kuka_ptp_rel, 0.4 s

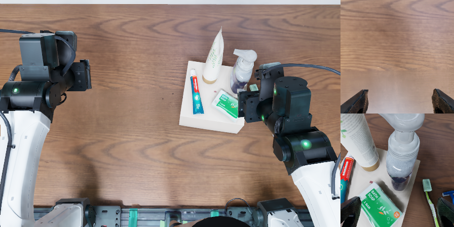R joints 10 57 49 -32 -1 0, 311 -198 230, 75 13 -65, 17 -99 0, 72. L joints 0 75 72 -46 2 1, 358 251 253, 64 -1 -77, 0 -100 1, 60. Camera 19 13 895, 33 0 -94, 1 -100 0

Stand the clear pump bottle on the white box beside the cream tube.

R: PTP_REL {A1 -0.04, A2 -2.24, A3 -0.25, A4 -2.07, A5 -0.08, A6 -0.02}
R: GRIP(73.0)
L: GRIP(59.6)
